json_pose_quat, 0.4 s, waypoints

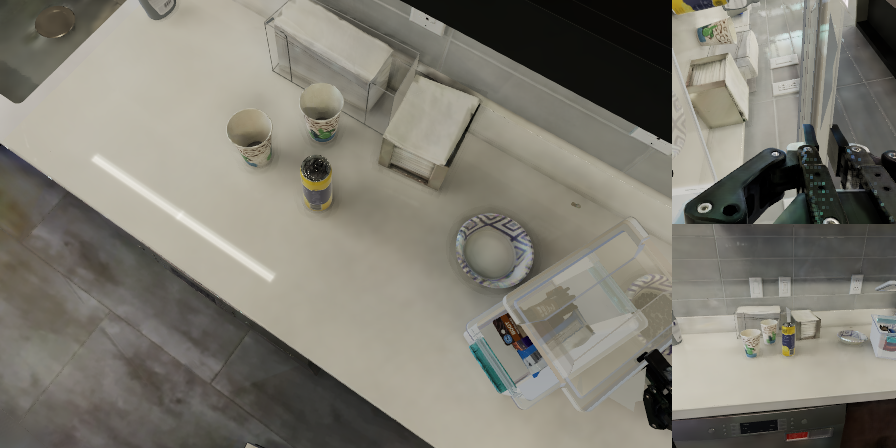R 487 -277 286, 61 79 -1, 18 -13 97, 15. Camera 298 95 959, 31 11 -94, 35 -94 1
{"arm": {"position": [0.487, -0.277, 0.286], "rotation": [0.151, 0.304, 0.641, 0.688], "gripper": 0.015}}

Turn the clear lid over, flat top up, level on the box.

{"arm": {"position": [0.483, -0.274, 0.296], "rotation": [-0.165, 0.553, 0.442, 0.687], "gripper": 0.000}}
